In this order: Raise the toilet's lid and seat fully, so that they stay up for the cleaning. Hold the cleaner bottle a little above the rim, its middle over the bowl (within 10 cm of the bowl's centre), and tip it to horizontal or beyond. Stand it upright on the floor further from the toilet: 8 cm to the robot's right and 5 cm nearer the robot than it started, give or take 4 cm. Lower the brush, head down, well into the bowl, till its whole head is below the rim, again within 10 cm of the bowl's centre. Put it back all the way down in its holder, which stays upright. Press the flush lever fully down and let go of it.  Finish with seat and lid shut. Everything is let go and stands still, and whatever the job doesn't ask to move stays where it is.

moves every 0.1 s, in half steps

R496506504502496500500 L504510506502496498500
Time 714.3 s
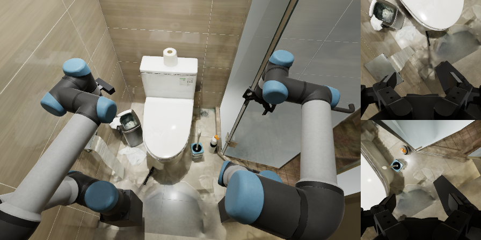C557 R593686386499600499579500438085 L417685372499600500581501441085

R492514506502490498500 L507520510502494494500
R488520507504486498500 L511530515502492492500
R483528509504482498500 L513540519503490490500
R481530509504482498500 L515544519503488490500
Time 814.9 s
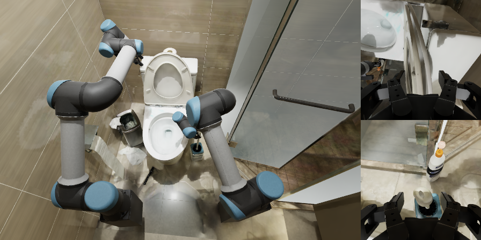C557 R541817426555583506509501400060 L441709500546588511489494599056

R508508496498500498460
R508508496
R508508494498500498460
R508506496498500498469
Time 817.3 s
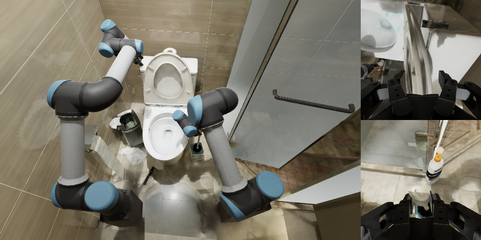C557 R542810426556583505510500400025 L441709500546588511489494599056

R500388500
R498376500
R498368500
R498346500498494498490
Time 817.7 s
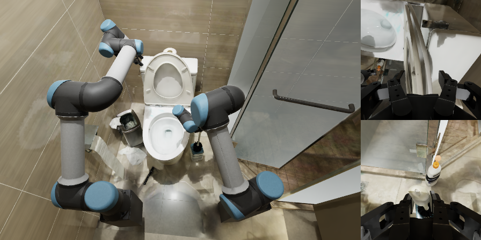C557 R542796426556583505510500400025 L441709500546588511489494599056

R496326500498488496490
R496360500498488496490
R488350499496474494490
R480342501494464492490
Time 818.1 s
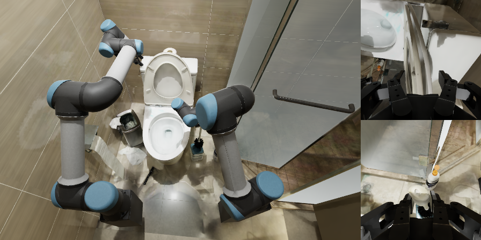C557 R542779426557582508515499401025 L441709500546588511489494599056

R468328502495450488490
R472362500495458490490
R466358502495452490490
R458358501495448490490
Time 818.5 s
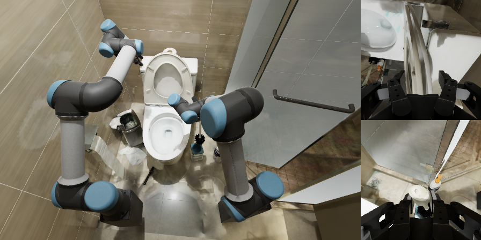C557 R538761426558580516533495406025 L441709500546588511489494599056

R450346501495442488490
R436340502495436488490
R426338501495432488490
R406348504494430492490
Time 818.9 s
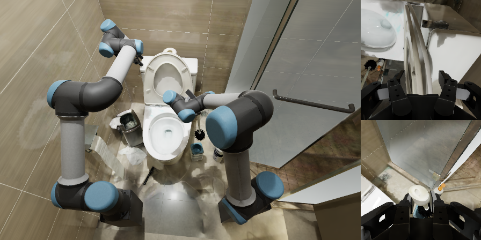C557 R531743427556578529556490417025 L441709500546588511489494599056

R387358505496430496490
R395390506498442500490
R409418507500454504490
R426442505500466504490
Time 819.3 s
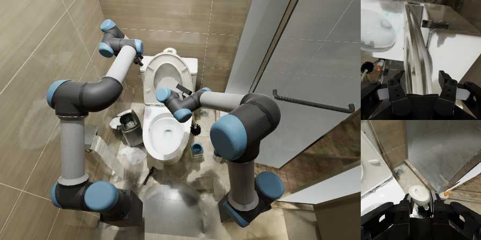C557 R519730427548578540574488434025 L441709500546588511489494599056

R438458504500474506490
R444466505500478506490
R446470503500478506490
R448472503502480506490
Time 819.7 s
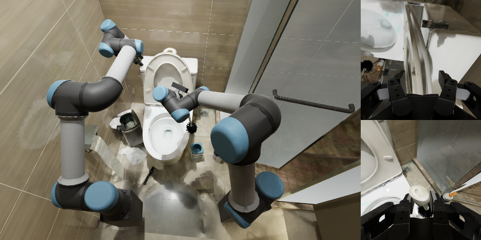C557 R513726428543579544580489442025 L441709500546588511489494599056

R454474503502482504490
R454476503502482506490
R452478503502482506490
R450480503500482506490
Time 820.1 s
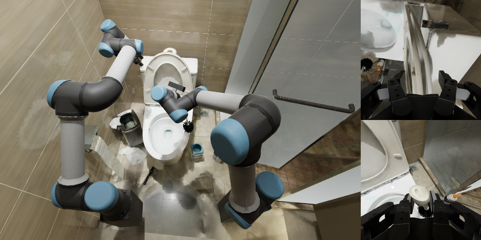C557 R508724428538579548585491448025 L441709500546588511489494599056

R446482503500482506490
R446484503500482506490
R446486503500482506490
R446488503500480506490
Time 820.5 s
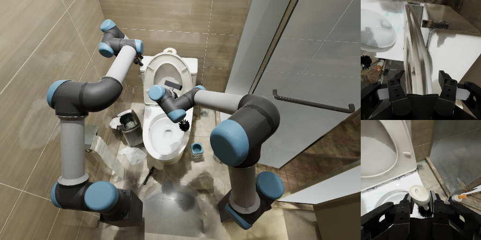C557 R502722429533580550588492454025 L441709500546588511489494599056

R452490501500482506490
R450494501500482506490
R450498501500484506490
R448500501500482506490
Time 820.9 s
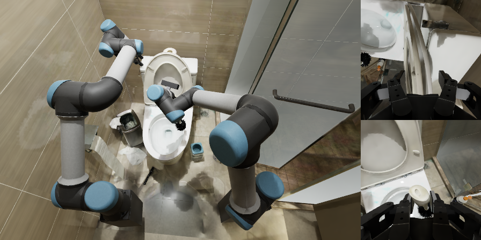C557 R497722429528581552592494460025 L441709500546588511489494599056

R446504503500482506490
R446504503500482506490
R444506503500482506490
R444506503500482506490
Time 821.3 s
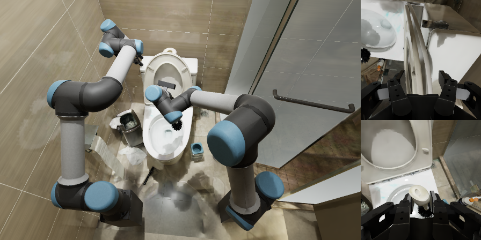C557 R491722429522581554594496467025 L441709500546588511489494599056

R448504501500482504490
R454512501500484504490
R458520499500486504490
R460528500500488504490
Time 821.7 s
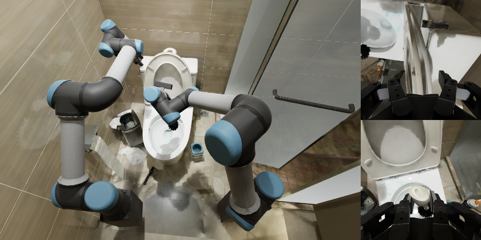C557 R486724430518582555596497473025 L441709500546588511489494599056

R462534500500488504490
R462536500498488504490
R464538500498488504490
R464538500498488504490
